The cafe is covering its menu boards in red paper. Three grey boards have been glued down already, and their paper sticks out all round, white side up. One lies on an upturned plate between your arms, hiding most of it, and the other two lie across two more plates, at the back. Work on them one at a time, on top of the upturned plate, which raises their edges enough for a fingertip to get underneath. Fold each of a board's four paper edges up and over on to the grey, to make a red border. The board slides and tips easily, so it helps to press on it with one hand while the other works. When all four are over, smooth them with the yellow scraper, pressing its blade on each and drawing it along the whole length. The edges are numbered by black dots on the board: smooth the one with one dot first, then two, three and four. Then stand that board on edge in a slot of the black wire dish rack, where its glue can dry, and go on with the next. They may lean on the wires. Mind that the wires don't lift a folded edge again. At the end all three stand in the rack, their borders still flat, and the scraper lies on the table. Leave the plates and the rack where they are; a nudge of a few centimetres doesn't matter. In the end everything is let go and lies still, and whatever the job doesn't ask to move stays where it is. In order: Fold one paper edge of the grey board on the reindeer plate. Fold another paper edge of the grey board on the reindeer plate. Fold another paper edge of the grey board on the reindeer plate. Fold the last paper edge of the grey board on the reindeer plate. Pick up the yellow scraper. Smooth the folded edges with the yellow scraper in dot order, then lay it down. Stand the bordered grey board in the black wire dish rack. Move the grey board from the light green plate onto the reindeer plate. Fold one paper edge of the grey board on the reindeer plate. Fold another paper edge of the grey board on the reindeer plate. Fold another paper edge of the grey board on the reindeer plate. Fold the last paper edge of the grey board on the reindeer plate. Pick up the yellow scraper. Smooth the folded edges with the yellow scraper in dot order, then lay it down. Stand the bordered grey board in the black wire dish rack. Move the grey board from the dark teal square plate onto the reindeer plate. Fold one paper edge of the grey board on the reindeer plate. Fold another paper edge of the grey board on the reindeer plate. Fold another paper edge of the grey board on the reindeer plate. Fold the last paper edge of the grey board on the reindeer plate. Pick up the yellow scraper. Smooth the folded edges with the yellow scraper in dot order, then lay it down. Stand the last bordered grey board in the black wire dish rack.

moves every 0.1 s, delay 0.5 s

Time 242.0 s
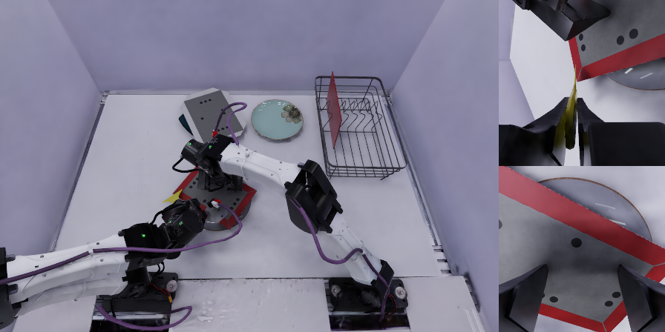C558 R484706362505593537600497492075 L456693342510550586541576450007

R515556479486499490500 L531511482492505493494
R515555479486498490500 L541511476492504492494
R516557478486498490500 L547509472491502490494
R516557478486498490500 L547509470490499489494
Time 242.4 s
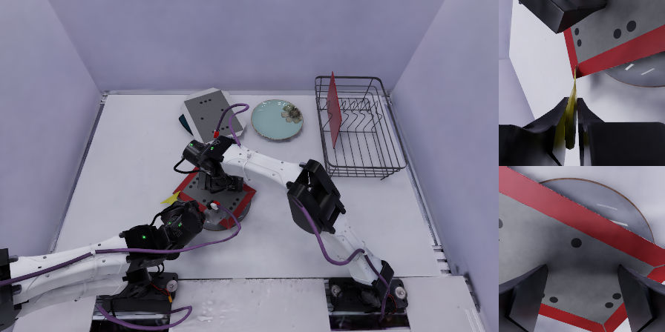C558 R484706362504593538600499492075 L454694342508551586540577451007

R516556479486499490500 L545509469490497488494
R515555479486499490500 L543509468490496487494
R515555479486499490500 L542510467489495487494
R516556479486498490500 L542509467489495487494
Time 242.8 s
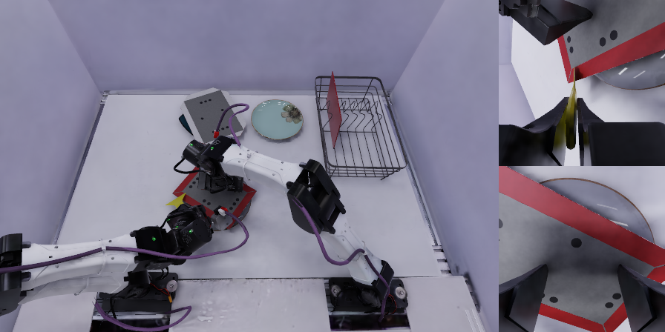C558 R484706362504593538600499492075 L460695340510550586536578450007

R516557478486498489500 L542510467489494487494
R516556478486498489500 L542510467489494488494
R515555479486499490500 L542511467489494488494
R517557478486499489500 L542511466489494489494
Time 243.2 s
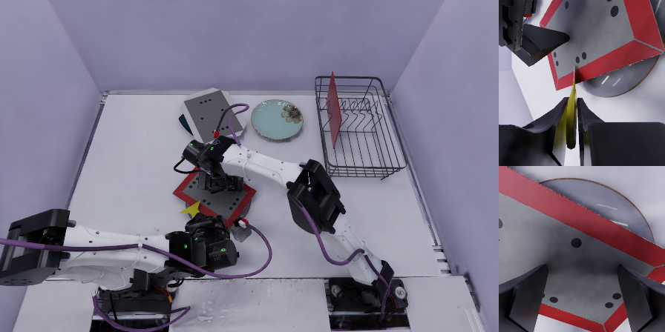C558 R484706362504593538600499492075 L474695332511550586535579450007

R517557478486499489500 L541511466489495489494
R517557478486498489500 L542511465488495489494
R517557478486498489500 L541511465488495489494
R518555478486498489500 L534508472491495492494
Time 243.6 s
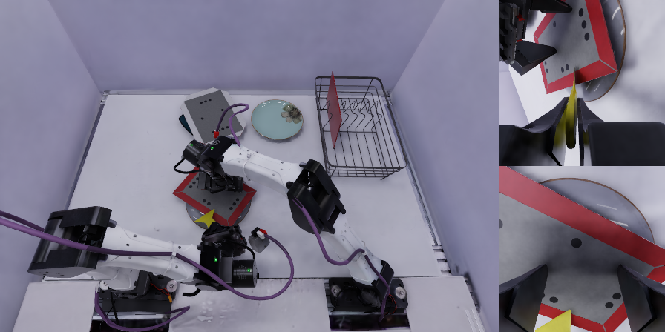C558 R484706362504593538600499492075 L485695325510549586537579451007

R519553477485498488500 L526505478494495494494
R519553477485498488500 L516494485496496497494
R519554477485498488500 L511484490497497498494
R519555477485498488500 L505481495499498500494
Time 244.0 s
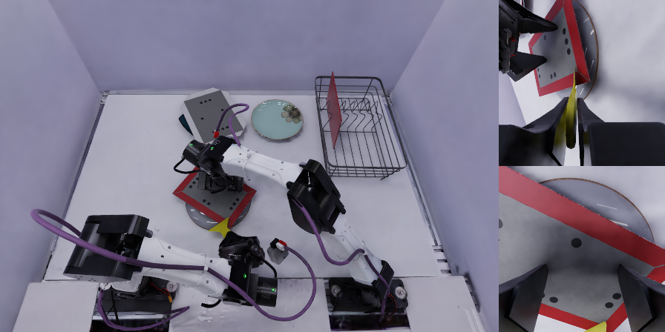C558 R484706362504593538600499492075 L496695319511549586538578451007

R519555477485498488500 L500476499
R519555477485498488500 L496477501501498503494
R519555477485499488500 L497475501
R519555477485498488500 L497476501
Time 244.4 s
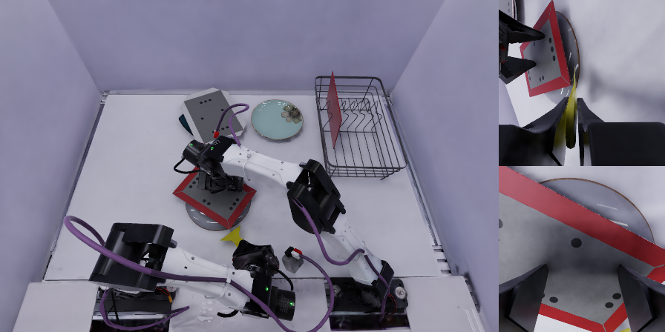C558 R484706362504593538600499492075 L503695314511551585541576450007

R519555477485498488500 L497477501
R519555477485498488500 L497478501
R519555477485498488500 L498477501
R519555477485498488500 L499476501
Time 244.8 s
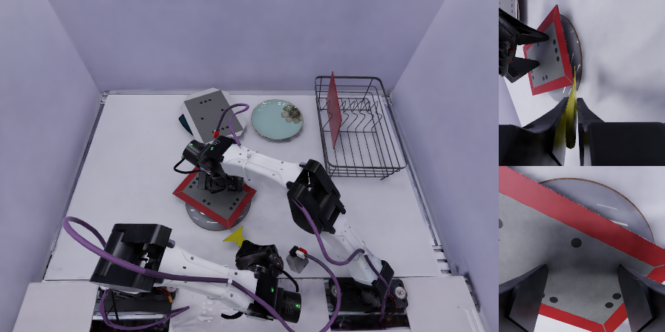C558 R484706362504593538600499492075 L504690313510551585541576450007

R519555477485498488500 L499476500
R519555477485498488500 L499478501
R519555477485498488500 L498480501
R519555477485499488500 L498482501
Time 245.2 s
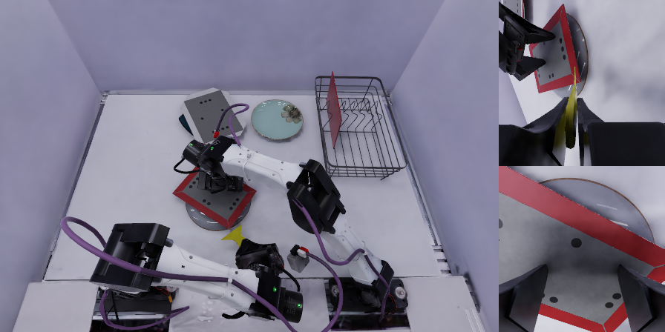C558 R484706362504593538600499492075 L504688313508551586539577450007

R519555477485498488500 L499483501500500497494
R519555477485498488500 L499484500500500497494
R519555477485498488500 L500484500500500497494
R519555477485499488500 L500486500
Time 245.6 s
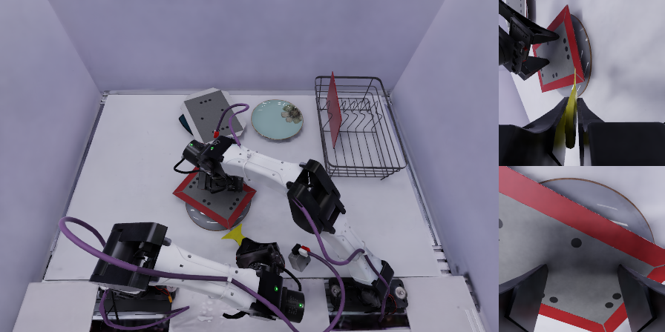C558 R484706362504593538600499492075 L504686313508551586539578450007

R519555477485498488500 L500491501
R519555477485498488500 L499497501
R519555477485498488500
R519555477485498488500
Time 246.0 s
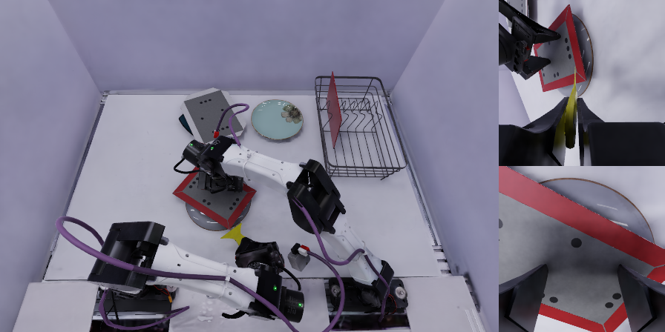C558 R484706362504593538600499492075 L504685313508551586539577450007

R519555477485498488500
R519555477485498488500
R519555477485498488500
R519555477485499488500
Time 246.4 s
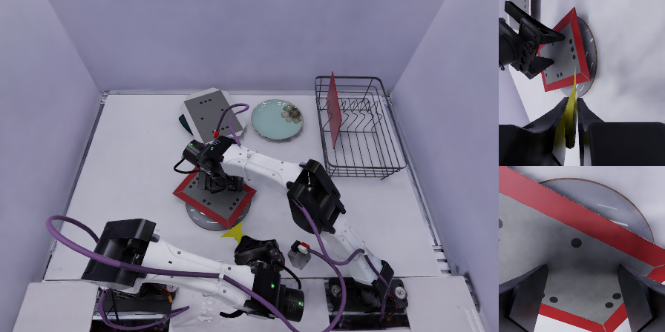C558 R484706362504593538600499492075 L504682313509551585541576450007

R519555477485498488500
R519555477485498488500
R519555477485498488500
R519555477485498488500
R519555477485498488500 L499502500500500500494
R519555477485498488500 L498504500499501499494
R519555477485498488500 L497506501496507496494
R519555477485498488500 L495509501493514493494
R519555477485498488500 L497500502493521492494
R519555477485498488500 L506492501494525491494
R519555477485499488500 L518487502499527493494
R519555477485498488500 L524488504504529498494
R519555477485498488500 L527492508508529502494
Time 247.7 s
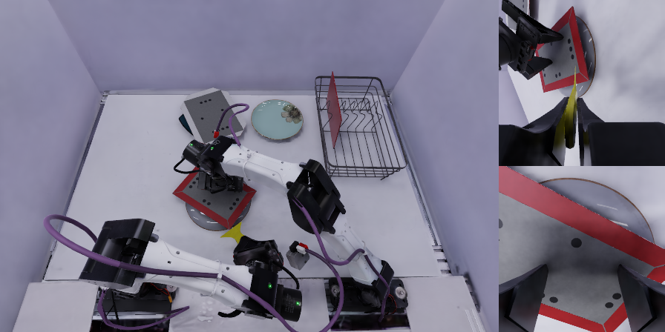C558 R484706362504593538600499492075 L501684314513552585540575448007

R519555477485498488500 L529493511511528503494
R519555477485498488500 L531500515512528504494
R519555477485498488500 L534505517513529504494
R519555477485498488500 L535512522512529505494
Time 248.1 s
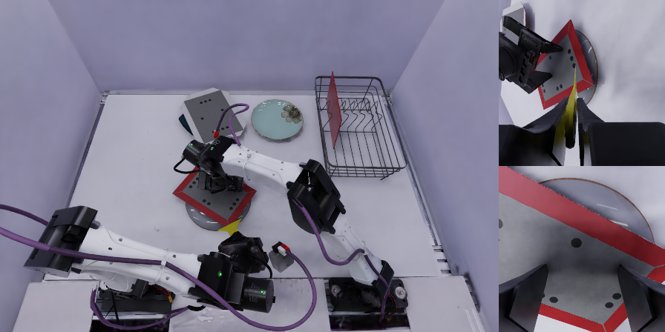C558 R484706362504593538600499492075 L500680315535550579534572439007

R519555477485498488500 L537514526510530505494
R519555477485498488500 L535507519507525502494
R519555477485498488500 L533501522501524502494
R519555477485498488500 L530496524496523502494
